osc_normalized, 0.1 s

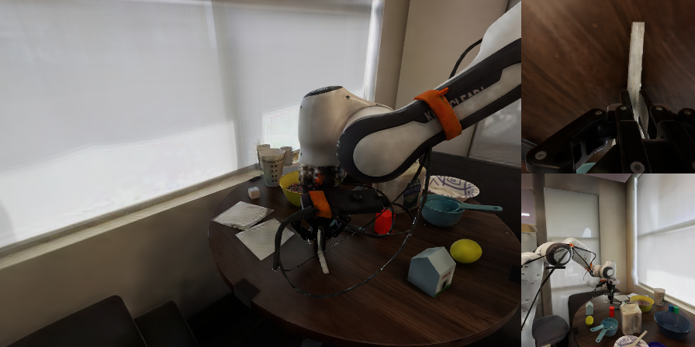R 562 212 13, -1 0 -100, 68 74 0, 14. Camera 299 616 407, 68 -62 -39, -70 -71 -8

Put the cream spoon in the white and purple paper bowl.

[-0.063, -0.001, 0.092, 0.012, 0.013, 0.032, 1.00]
